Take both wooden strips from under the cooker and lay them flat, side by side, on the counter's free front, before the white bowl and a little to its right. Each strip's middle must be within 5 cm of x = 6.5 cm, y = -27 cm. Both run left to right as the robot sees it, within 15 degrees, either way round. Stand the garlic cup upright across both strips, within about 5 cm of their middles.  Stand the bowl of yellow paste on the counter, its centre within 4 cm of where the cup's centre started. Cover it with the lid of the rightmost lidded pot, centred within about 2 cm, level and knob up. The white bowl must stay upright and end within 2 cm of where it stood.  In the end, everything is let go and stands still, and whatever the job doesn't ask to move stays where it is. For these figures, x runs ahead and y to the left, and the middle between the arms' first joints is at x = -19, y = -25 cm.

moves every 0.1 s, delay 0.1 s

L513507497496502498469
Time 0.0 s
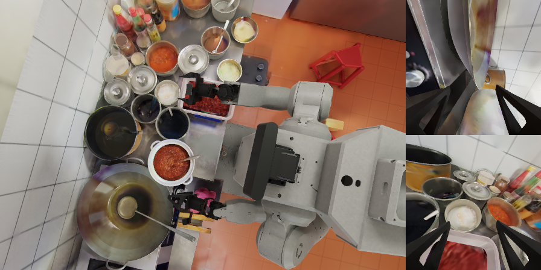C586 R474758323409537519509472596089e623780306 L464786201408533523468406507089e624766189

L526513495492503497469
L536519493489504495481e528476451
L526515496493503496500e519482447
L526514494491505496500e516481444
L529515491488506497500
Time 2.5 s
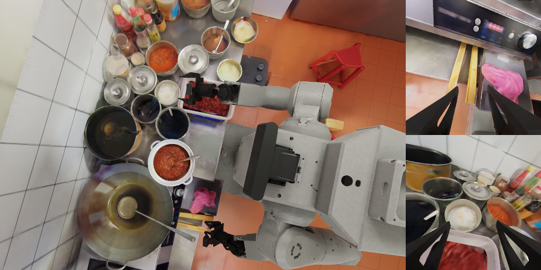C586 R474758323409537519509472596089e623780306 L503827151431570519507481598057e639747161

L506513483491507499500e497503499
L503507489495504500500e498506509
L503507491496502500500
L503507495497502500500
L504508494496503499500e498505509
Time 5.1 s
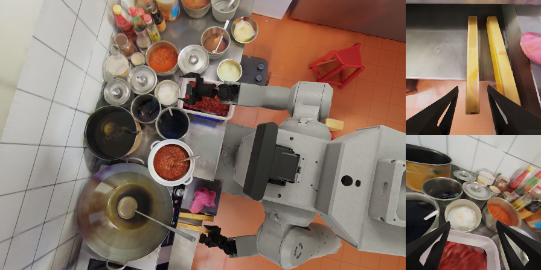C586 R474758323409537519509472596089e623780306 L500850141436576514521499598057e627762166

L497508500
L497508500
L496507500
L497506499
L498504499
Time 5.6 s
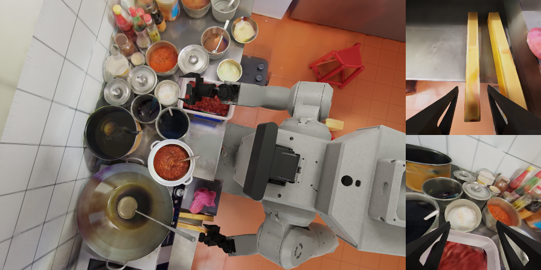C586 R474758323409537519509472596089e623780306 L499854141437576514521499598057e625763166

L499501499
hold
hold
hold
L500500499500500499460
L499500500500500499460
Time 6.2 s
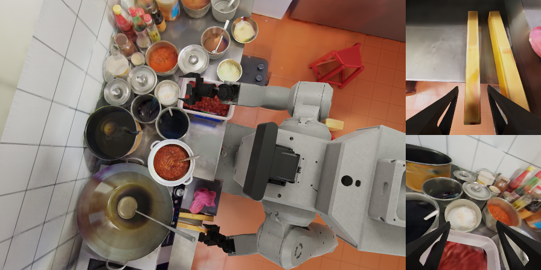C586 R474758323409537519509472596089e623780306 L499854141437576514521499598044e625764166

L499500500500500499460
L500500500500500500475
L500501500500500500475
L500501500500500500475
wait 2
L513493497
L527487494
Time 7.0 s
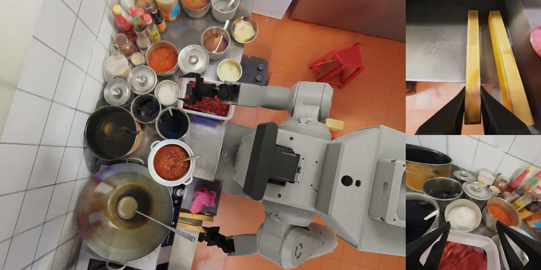C586 R474758323409537519509472596089e623780306 L499854141437576514521499598026e626762166

L537484492
L529491493
L527490497500501499490
L526483498501503501490
L531478497501504501490
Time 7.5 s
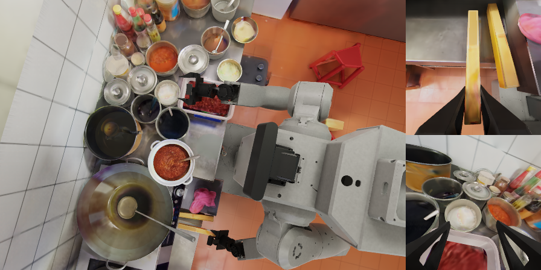C586 R474758323409537519509472596089e623780306 L512847139437576516524500597026e635754167

L527489493e515486512
L515474500499506499490e513487510
L502453511501511501490
L496435518502515503490
L498436508499513502490e505498526
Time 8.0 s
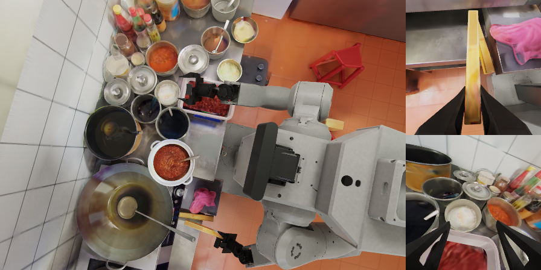C586 R474758323409537519509472596089e623780306 L518829140441576525539500592026e641748171

L501442516500513500490
L499443523501514500490
L497441525500515502490e501500512
L497442524499515502490e499502509
L498446528500516501490
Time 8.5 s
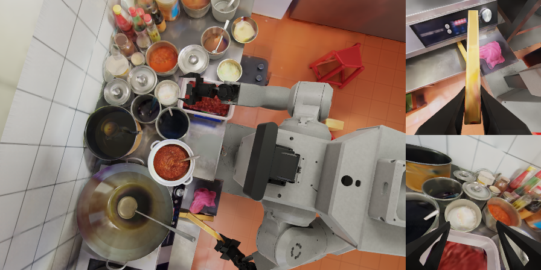C586 R474758323409537519509472596089e623780306 L520802149450578538561500579026e642747176

L495446533501517501490
L493455537500519501490e494506487
L492464540499520501490e491509484
L490479541500518501490
L489486539501516501490
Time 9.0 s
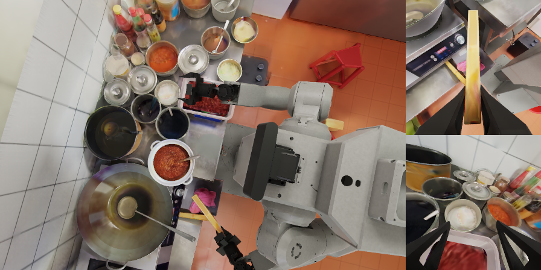C586 R474758323409537519509472596089e623780306 L517783168464577553583499556026e640749171

L492492532500513501490
L493494532500513501490
L493495534500514501490
L492495533500514501490
L490494532500514501490
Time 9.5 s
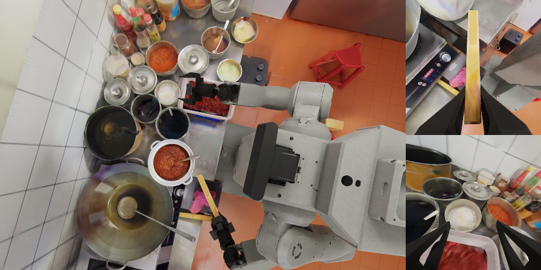C586 R474758323409537519509472596089e623780306 L514782185477577560593499536026e633754161

L491494534500514501490
L491494534500514501490
L491495534500512503490
L490497534500512505490e473510472
L491497536500511506490e471509470
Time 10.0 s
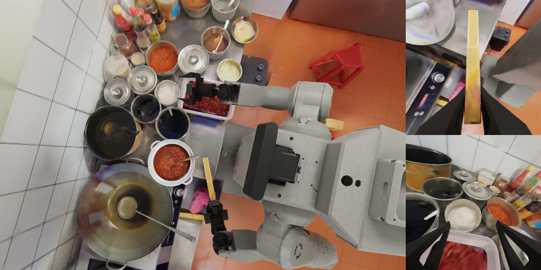C586 R474758323409537519509472596089e623780306 L510781202488576564599502515026e621761151

L494498524499509504490
L493499523499507505490
L491500528500507508490
L493500539501509508490e477511491
L493499525500506506490e481507489
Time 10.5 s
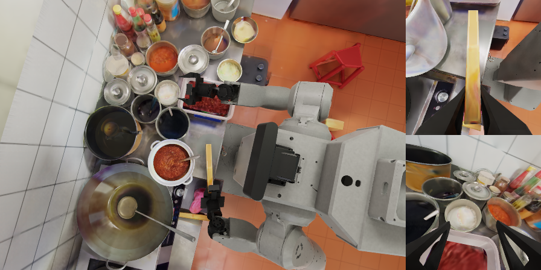C586 R474758323409537519509472596089e623780306 L508781218491575566599512501026e612765144

L492501522499505507490
L490502527500505509490
L495502536501508508490
L492499525501505507490e480510500
L491505515500503505490
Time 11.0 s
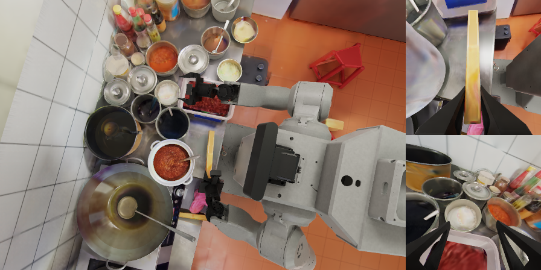C586 R474758323409537519509472596089e623780306 L504782231487574566597524491026e603770144

L494511511500502503490
L497514511
L497510508500501501490
L497507507
L497504507501501502490
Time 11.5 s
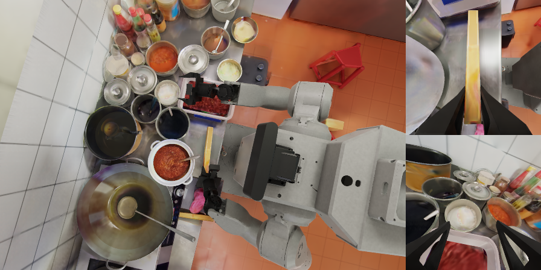C586 R474758323409537519509472596089e623780306 L503787235487574566596527489026e600772144

L498505506
L498505506
L498505506501501501490
L497503506
L498502503
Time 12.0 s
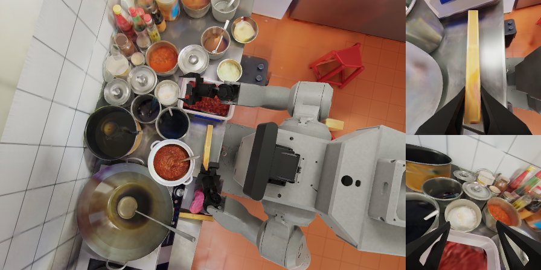C586 R474758323409537519509472596089e623780306 L502790238487573567595529487026e599772145

L499500502
hold
hold
L500498501500500500533
L500497501500500500533
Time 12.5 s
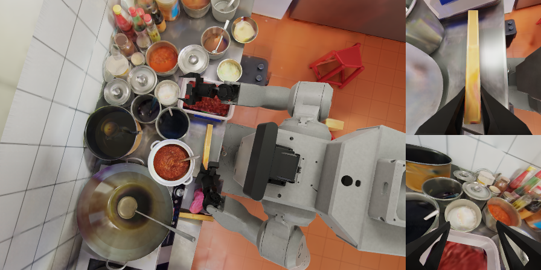C586 R474758323409537519509472596089e623780306 L502790238487573567595529487028e599772145

L504478491500498499529
L509462480500497497509
L511469470501492495500
L515490467501489492500
L516505473500491491500e531479492
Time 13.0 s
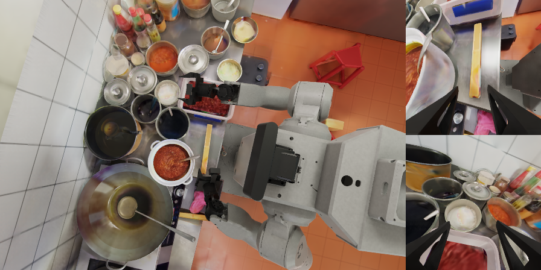C586 R474758323409537519509472596089e623780306 L504779228484573566597524497057e604769143

L517505475500491491500e532478495
L515501471501489491500
L510501473500490493500
L515504476501490492500
L514503472501489492500
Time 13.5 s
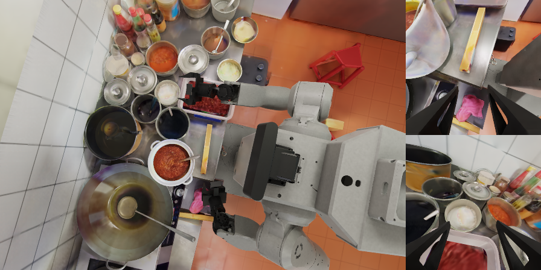C586 R474758323409537519509472596089e623780306 L510780216484575565599511513057e619759144

L510503471500489494500
L512507473501489494500e531484525
L509509470501488494500e530487534
L506510468501487495500
L506513471501488496500
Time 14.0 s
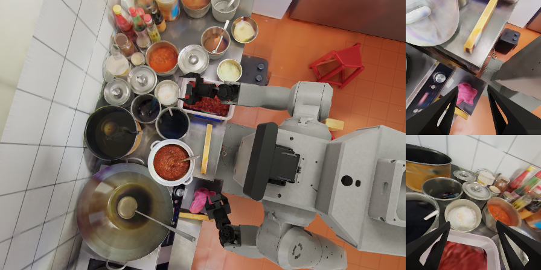C586 R474758323409537519509472596089e623780306 L512783200477576560594503533057e632753154

L504515469501488497500
L502517465500487498500e514497539
L501518466500487499500e511501543
L500519467501486499500e508502539
L499519466501486499500
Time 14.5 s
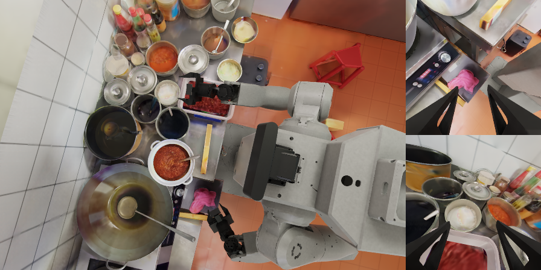C586 R474758323409537519509472596089e623780306 L513791183466577555585500552057e638750167

L499511480501492500500
L499511481500493500500
L498514476501491500500
L498519466500488500500e497506518
L500514478500492499500e497505515
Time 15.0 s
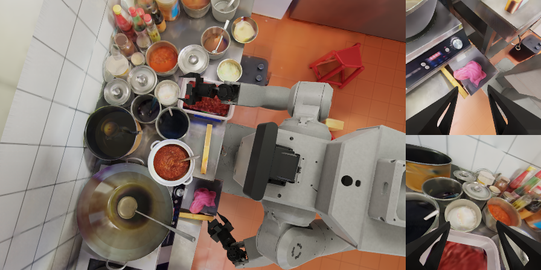C586 R474758323409537519509472596089e623780306 L512798170458577548575500566057e639751174

L500515485501494500500
L499521482501493501500
L499528474501491500500
L502520483501494499500
L500520489501496500500
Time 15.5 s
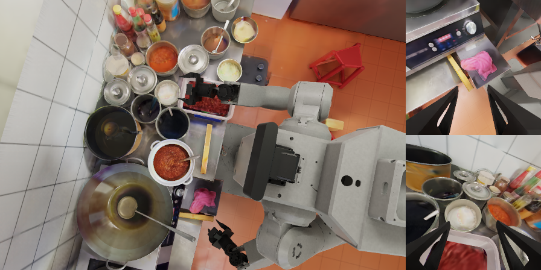C586 R474758323409537519509472596089e623780306 L512808160453577544567499574057e637754179

L500525489502497501500
L501535485502496500500e495505495
L502523489501497499500e498502493
L501522492501498499500
L501527492502499500500
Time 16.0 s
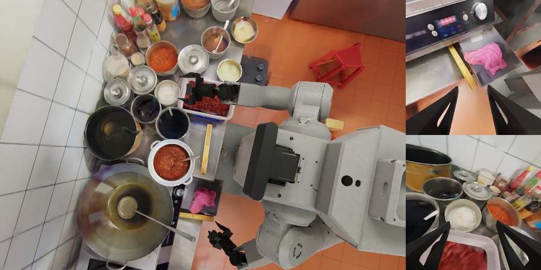C586 R474758323409537519509472596089e623780306 L512819156450575543563498577057e634757179

L502534489502498500500
L501524492
L499517494e498501490
L499515494501499501500e498501488
L501516493
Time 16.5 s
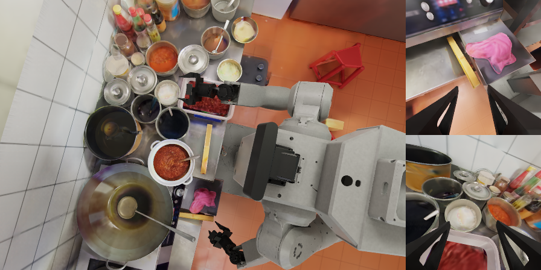C586 R474758323409537519509472596089e623780306 L512831153448573544561496579057e632759178

L502515494
L501511496
L499508496500499500500
L499507496
L500507497
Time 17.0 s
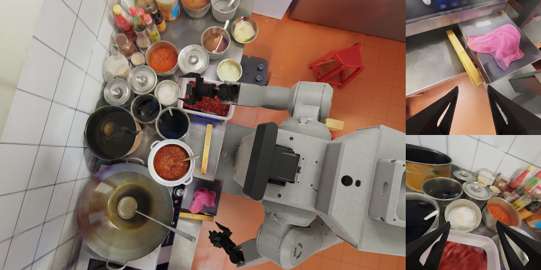C586 R474758323409537519509472596089e623780306 L513836151448574543560495580057e631760176

L500507497
L500507496501500500500e499500492
L499504497e500499492
L500501498
hold
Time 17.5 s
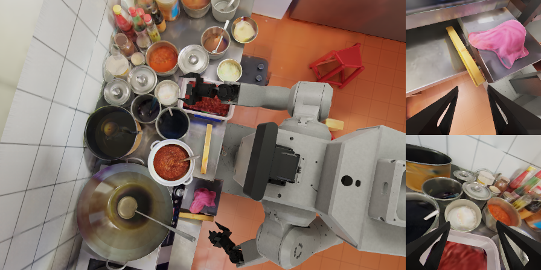C586 R474758323409537519509472596089e623780306 L513839150448573544560494580057e630761174

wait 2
L502504501506503504500
L504508504512506507500
L507514503515506507500
L506514501514506507500
L500520505509504504500
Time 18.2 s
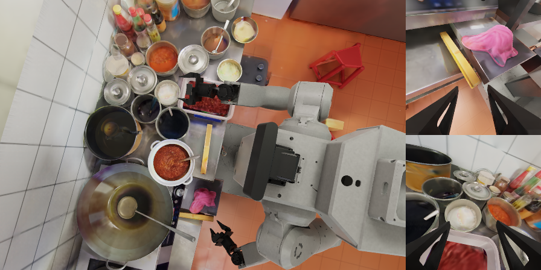C586 R474758323409537519509472596089e623780306 L515842152445557561567487573057e627763172

L497529507
L494526510
L491519511
L489510506e493504495
L487503502e495503492
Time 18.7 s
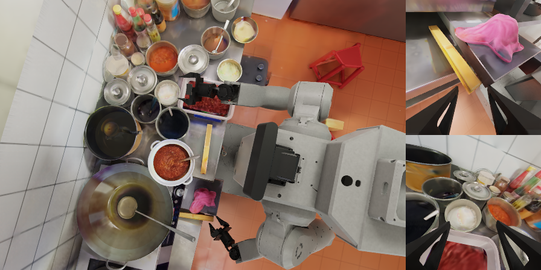C586 R474758323409537519509472596089e623780306 L512853156445555563568485572057e622767170

L487500502
L487499501
L488500499496494498500
L491500495492487496500
L495499494491484495500e514492518
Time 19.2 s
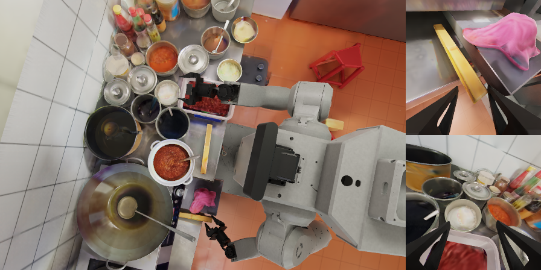C586 R474758323409537519509472596089e623780306 L505853154442560555562489578057e621768171

L500500496492484494500e515491516
L502501495491485493500
L499500491491484493500
L497500495492483494500
L496500496492484495500e507495511
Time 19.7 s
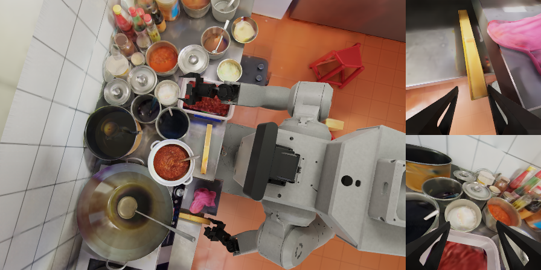C586 R474758323409537519509472596089e623780306 L505854150438574526536497593057e625765179

L497499499495490497500e508493495
L498499503
L499501495
L496502500
L495502505e501498484
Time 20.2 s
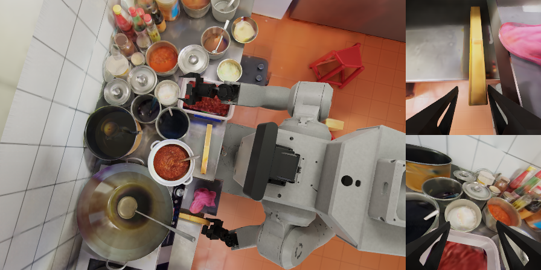C586 R474758323409537519509472596089e623780306 L503853151438576517527501596057e626764180

L496502503e501498483
L498500499
L502500494
L502501499
L502501501
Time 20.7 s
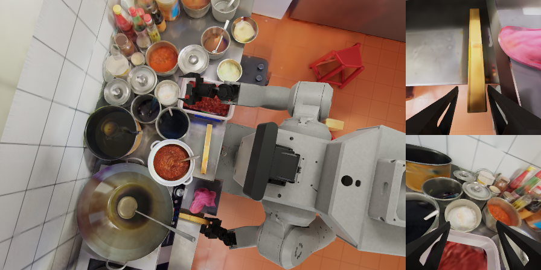C586 R474758323409537519509472596089e623780306 L501853151437576517528501596057e626764177

hold
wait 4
L500500500500500500460
L500500500500500500460
L500500500500500500460
L500500499500500500470
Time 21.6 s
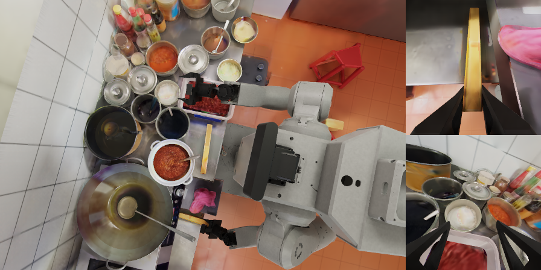C586 R474758323409537519509472596089e623780306 L501854151437576517528501596031e627763177

L500500500500500500470
L500500500500500500470
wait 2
L511494491500501500490
L521488482500502500490
L530485476500503500490
L519488481e515484483
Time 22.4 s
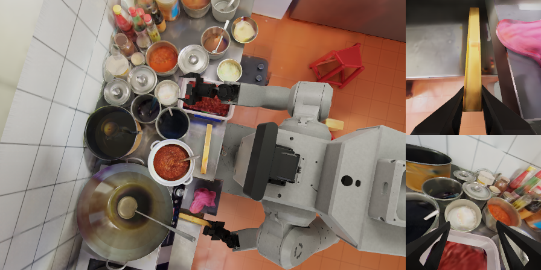C586 R474758323409537519509472596089e623780306 L509851146439577519529500596031e630760174

L517491485500503501490e513485483
L520492485500505501490
L526491480500506501490
L522494481499503500490
L517476489500504500490
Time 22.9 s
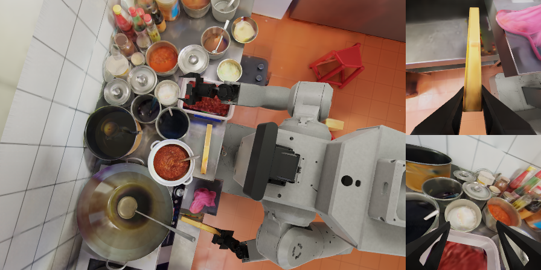C586 R474758323409537519509472596089e623780306 L520848137440577522535501594031e637752170

L513457498501507501490e516484510
L504439507500509502490e513490527
L501438505498505502490
L498441521501506501490
L495440524502509501490
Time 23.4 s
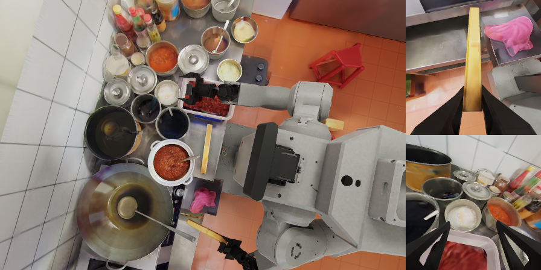C586 R474758323409537519509472596089e623780306 L524823141444577531547499588031e642747175

L493440520500511501490
L491442524500513502490e499502511
L490444528499515502490e498503505
L489445531500515502490
L489449534500517502490
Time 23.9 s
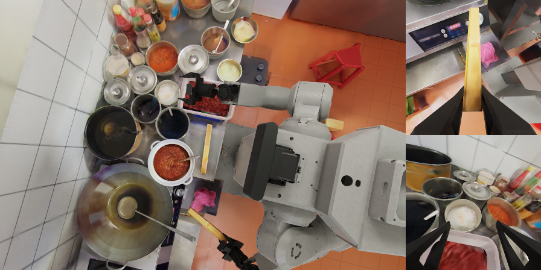C586 R474758323409537519509472596089e623780306 L521797152452577542565499576031e643747179

L490453537500519502490e495505483
L493467537499518501490e492508486
L492479537499516501490
L493487532500513501490
L494490531500514501490
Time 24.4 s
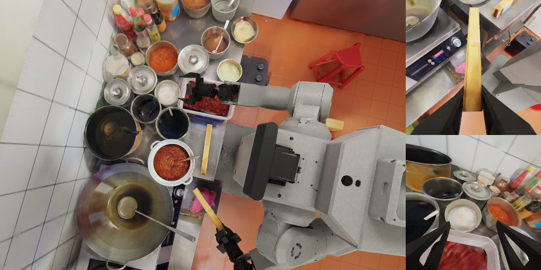C586 R474758323409537519509472596089e623780306 L519783170466577554584499554031e641748172

L495493534500515501490
L495494534501514501490
L494493533500514502490
L495495534499515501490
L496494532500514501490
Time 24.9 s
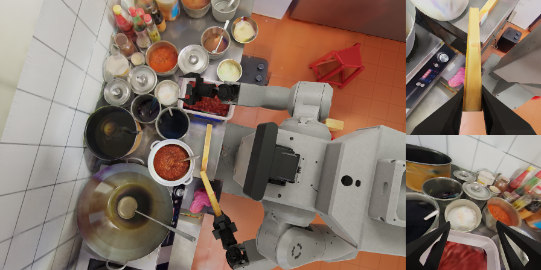C586 R474758323409537519509472596089e623780306 L518782186480577560594499533031e636752163

L494493532501513502490
L494496534500513503490
L495496537500514503490
L494495535500513504490e476510472
L494497535500512505490e476509471
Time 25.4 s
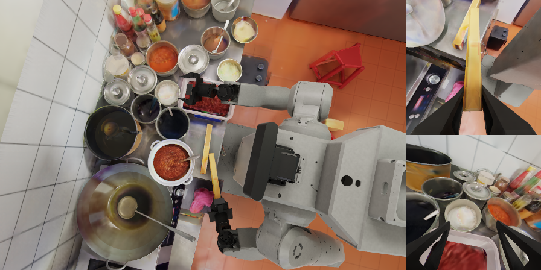C586 R474758323409537519509472596089e623780306 L516781203491577564599502512031e627758154

L495500536500512506490
L496499524500508505490
L495500525500506506490e482507485
L495501530500508507490e477509483
L499502535500510506490
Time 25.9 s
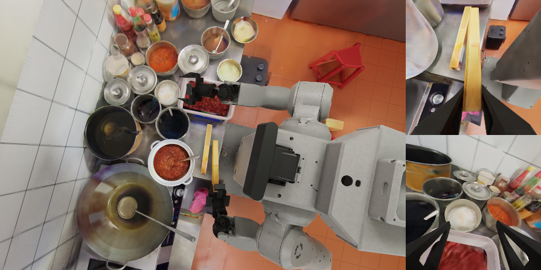C586 R474758323409537519509472596089e623780306 L516782219495576565599510496031e618762146

L494500524500507505490
L493506516500503504490e484508494
L495510513501503502490e489504494
L496513510
L497510508500502501490
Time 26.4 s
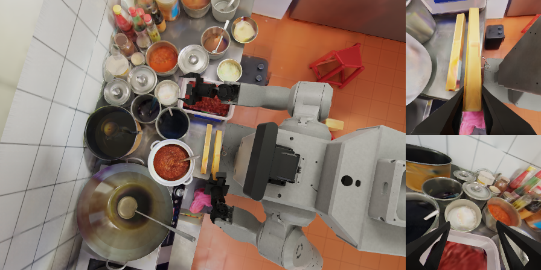C586 R474758323409537519509472596089e623780306 L514786227496576565598514489031e611765143

L497506508
L497504507500501502490
L498504506
L497503506501501502490
L497504505
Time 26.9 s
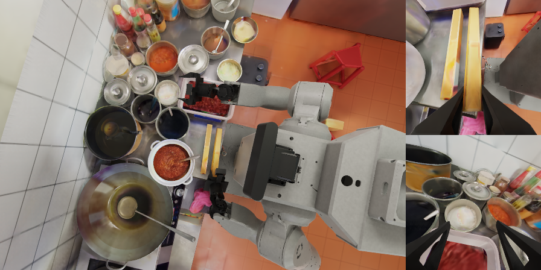C586 R474758323409537519509472596089e623780306 L513789230495576565598516488031e609766144

L498505505e495502497
L498503503e495501496
L499502501
L499502499
L499502499
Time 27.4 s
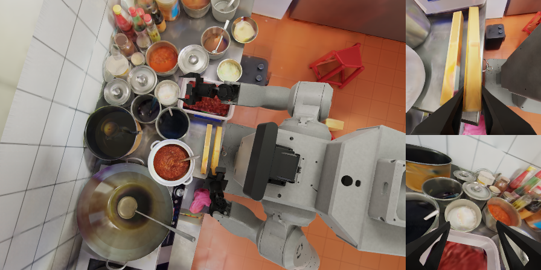C586 R474758323409537519509472596089e624780306 L513789232495575566598517487031e608767143

L499502499
L499502499
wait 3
R512498509497501498460 L500501500500501500514
R524495518494503497460 L500501500500501500511
R532494524493505496460 L500501500499500500510
R522499511494502497479 L500497501
R521500510494501496495 L501482498
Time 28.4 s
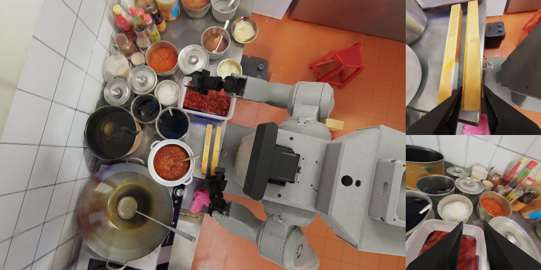C586 R483756331412542520512479597033e628778304 L512791231495576564598517487040e608767142

R525498515493502496500 L503471494
R531495525493504496500 L503465491
R522499512494502497500 L502477494
R521502510494501496500 L502488487501496498500e506491489
R525502515493501495500e529478527 L504493477501492495500e516485490
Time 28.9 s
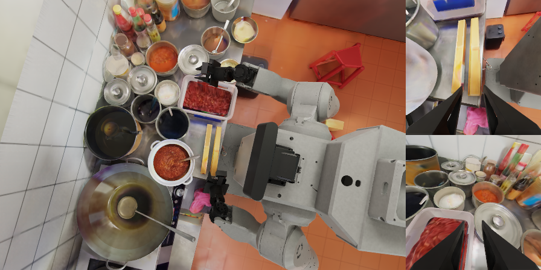C586 R493756337415550516513491599033e636774304 L512780228494575566598517489040e608765140

R532500524494502495500 L506494469499490494500
R524503515497500495500 L508495483500494496500
R523505514497499495500e527476519 L507495485501494496500
R525507513493498495500e527475515 L505495479501492495500
R532507524495499494500 L504495470500490494500
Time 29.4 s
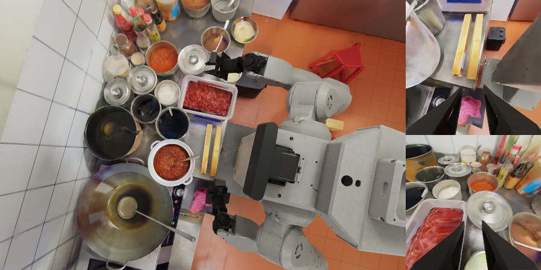C586 R506755346418556511513500599033e647765312 L513777215490576564599511503040e616759139

R522508514497500495500 L507497483501494495500
R520510511495498496500 L507497484501494496500
R524510515494497496500e524473511 L505495479501492495500
R529511522495498495500e527468512 L504495473500490495500e521492518
R523513515497499494500 L506498483500493495500e516496519
